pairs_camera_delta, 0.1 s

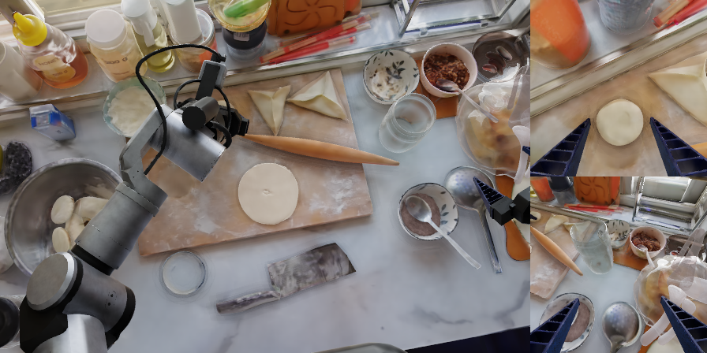R 407 -19 863, -41 -55 73, 86 -51 10, 103. L -92 -133 1024, 14 -33 93, 97 25 -6, 76. Camera 1013, 0 -22 -97

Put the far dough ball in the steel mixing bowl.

L: position x=-1 y=+2 z=+7 rotation rx=-0.1 ry=+0.0 rz=+0.0 grip=+1
